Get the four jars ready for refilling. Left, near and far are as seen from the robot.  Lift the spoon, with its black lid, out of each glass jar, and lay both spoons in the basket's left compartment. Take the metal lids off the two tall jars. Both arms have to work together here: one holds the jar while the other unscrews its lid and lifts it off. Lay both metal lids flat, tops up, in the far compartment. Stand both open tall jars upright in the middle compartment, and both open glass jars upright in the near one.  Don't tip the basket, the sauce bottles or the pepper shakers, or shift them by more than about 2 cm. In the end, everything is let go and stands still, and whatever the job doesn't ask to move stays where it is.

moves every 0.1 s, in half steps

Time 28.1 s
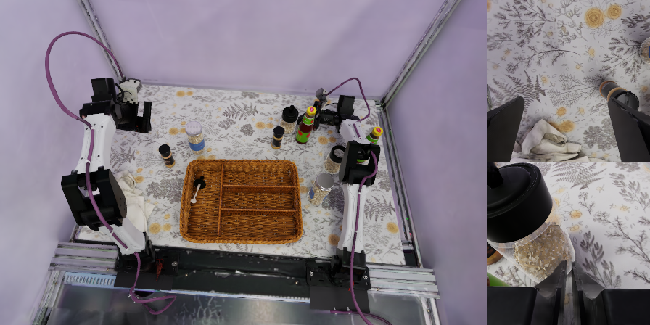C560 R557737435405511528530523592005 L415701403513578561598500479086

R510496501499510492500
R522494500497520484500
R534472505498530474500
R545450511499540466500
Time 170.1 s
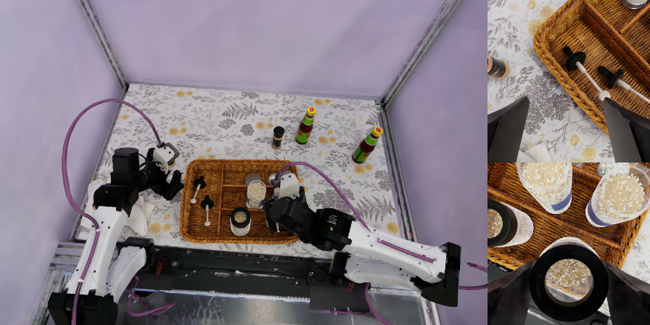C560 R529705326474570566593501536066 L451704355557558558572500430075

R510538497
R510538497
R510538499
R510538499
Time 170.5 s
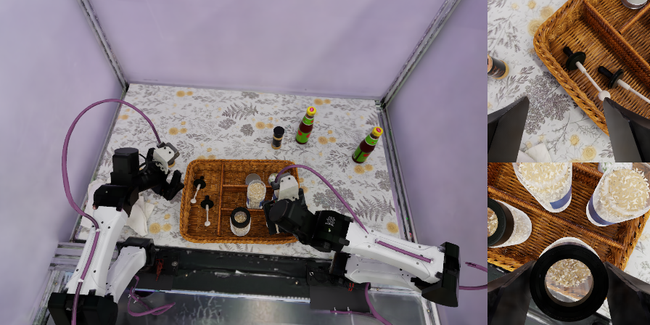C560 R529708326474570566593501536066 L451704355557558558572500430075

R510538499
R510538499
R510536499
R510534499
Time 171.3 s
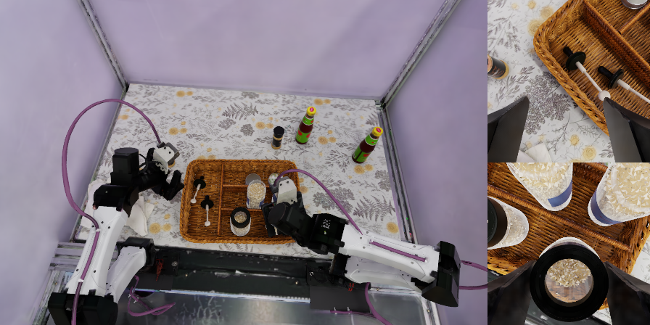C560 R529714326474570566593501536066 L451704355557558558572500430075

R512538499
R510538499
R510538499
R512538497
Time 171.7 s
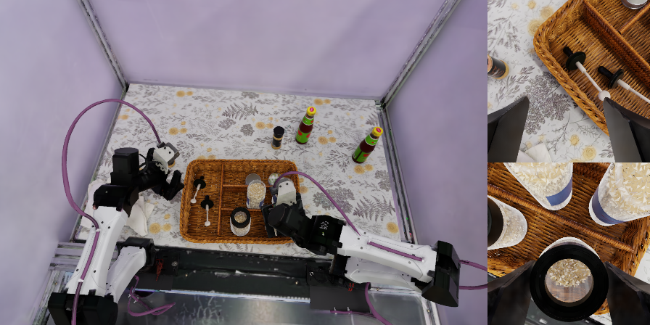C560 R529717326473570567593501536066 L451704355557558558572500430075

R512540497
R512538497
R512538497
R512538497
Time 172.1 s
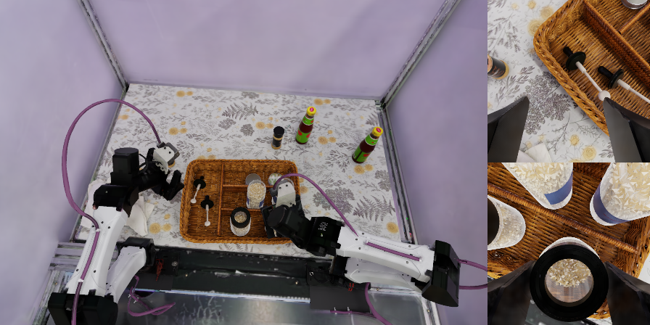C560 R529719326473570567593501536066 L451704355557558558572500430075

R512542497
R514544497498502494490
R512544497498502494490
R512542497500502494490
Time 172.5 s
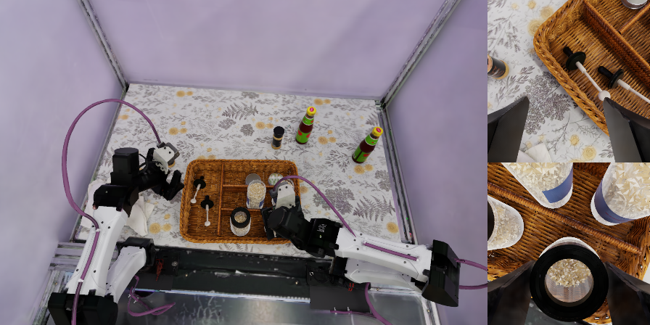C560 R529721326473569567593502536066 L451704355557558558572500430075

R512544497498502494490
R514546497498502494490
R514546497498502494490
R514546497498502494490
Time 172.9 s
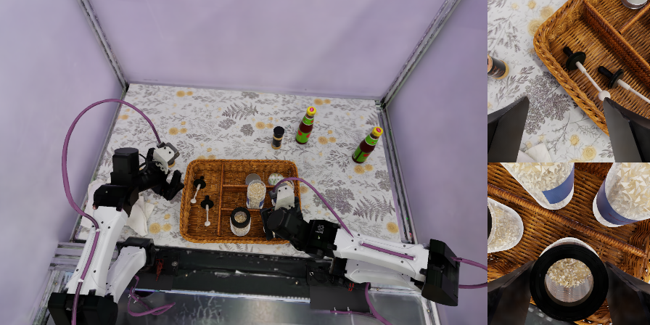C560 R528723327472568568593502536066 L451704355557558558572500430075

R516550495495502492490
R500500500500500500490
R500500500500500500490
hold
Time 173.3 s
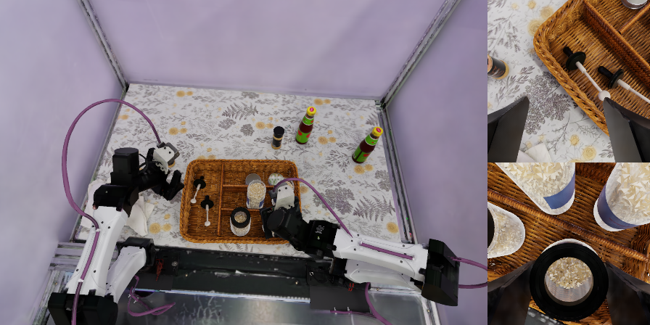C560 R527723328472566569594503535066 L451704355557558558572500430075

R502502498
R502502498
R502502498498500498516
R502504498498500498516
R502502498498500498516
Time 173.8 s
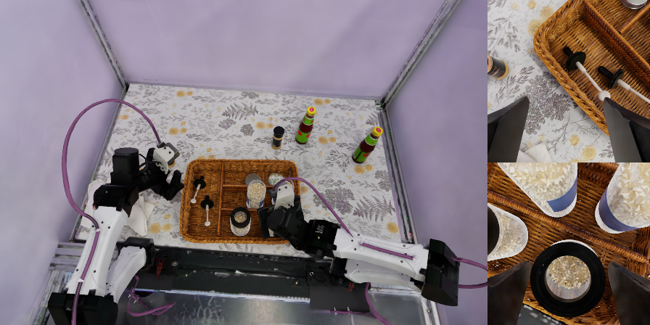C560 R527722328471566569594504535079 L451704355557558558572500430075

R508512495
R514518493496500494500
R514518493496500494500
R514518493498500494500
R514510493498500494500
R513500491498500494500
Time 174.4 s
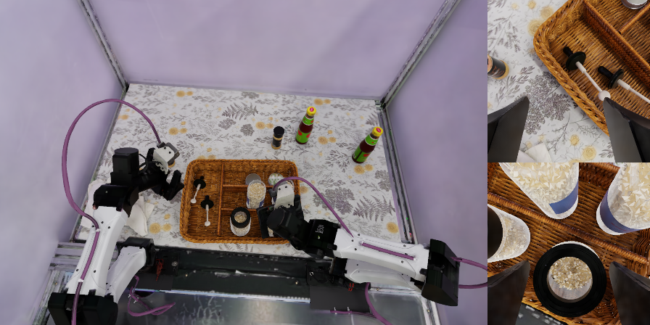C560 R526721328471565570594505535081 L451704355557558558572500430075

R513472487498500494500
R513444487
R521410490
R534394495
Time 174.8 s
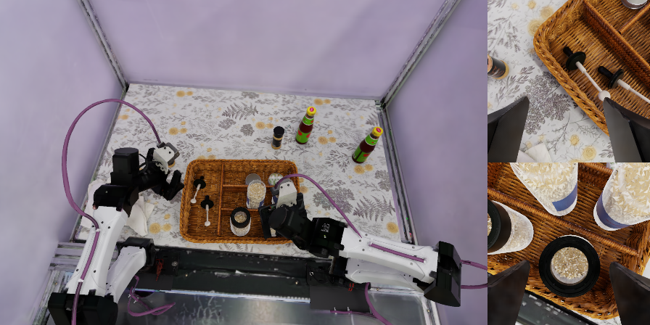C560 R527713326470566569593505536081 L451704355557558558572500430075

R562398501
R583410506497500492500
R591428509495498488500
R583440504493492486500
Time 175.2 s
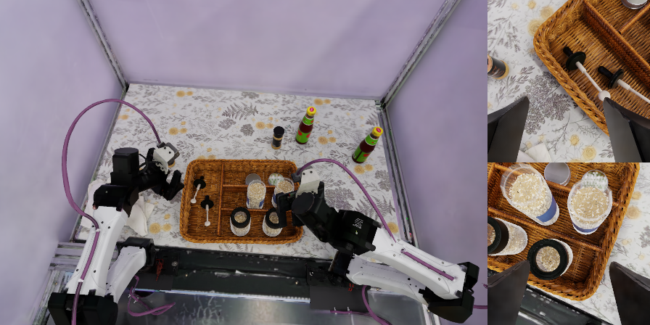C560 R538696329472563573595507530081 L451704355557558558572500430075

R556460496491488487500
R535474491491486489500
R515492489491484491500
R503500490494486494500
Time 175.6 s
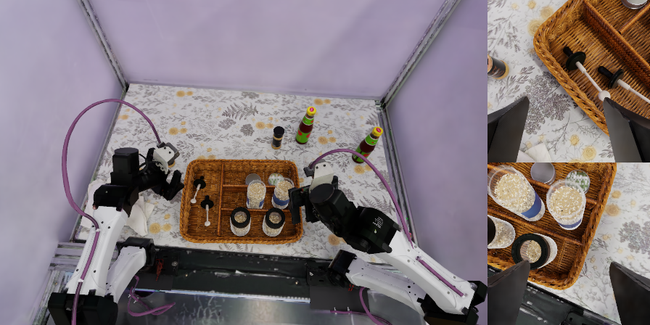C560 R545692329474564572595504531081 L451704355557558558572500430075

R497500492496488498500
R496496494496492500500
R496496496498492500500
R496496496498494500500
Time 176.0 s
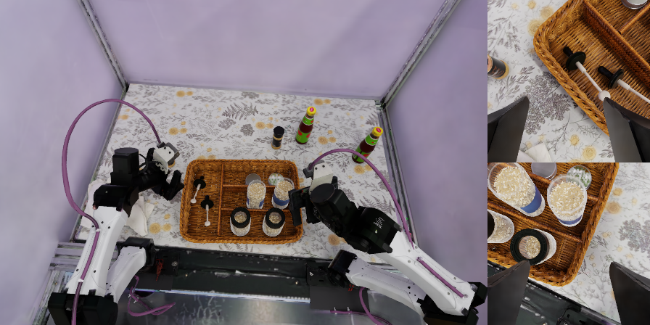C560 R545692329472566570594503534081 L451704355557558558572500430075

R496494498
R496494498
R498496500
hold
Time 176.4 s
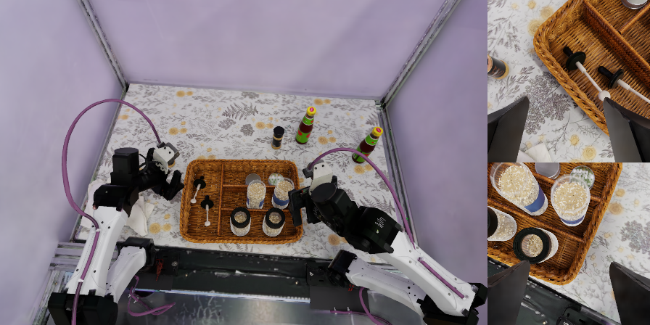C560 R545691328471566569593504536081 L451704355557558558572500430075

hold
hold
hold
hold
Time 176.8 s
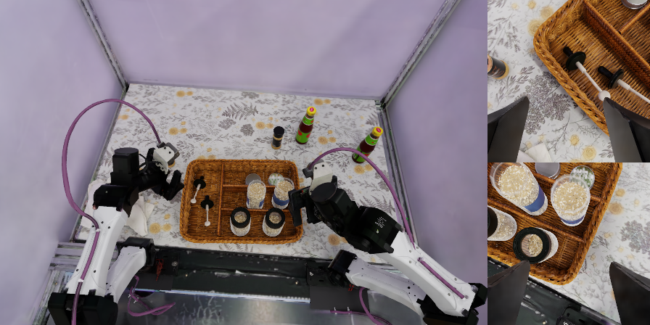C560 R545692328471566569593504536081 L451704355557558558572500430075

hold
hold
hold
hold
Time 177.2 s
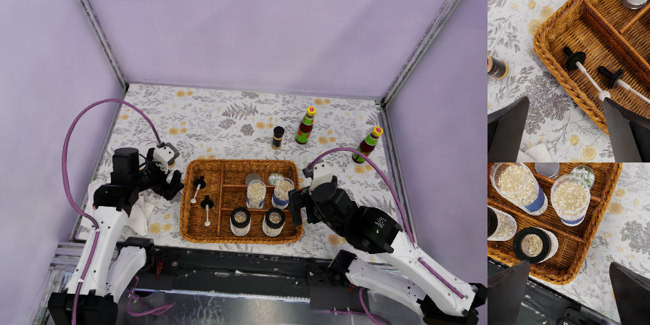C560 R545692328471566569593504536081 L451704355557558558572500430075

hold
hold
hold
hold
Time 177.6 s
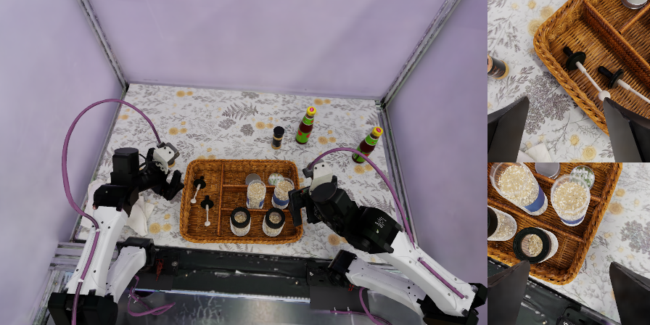C560 R545692328471566569593504536081 L451704355557558558572500430075

done
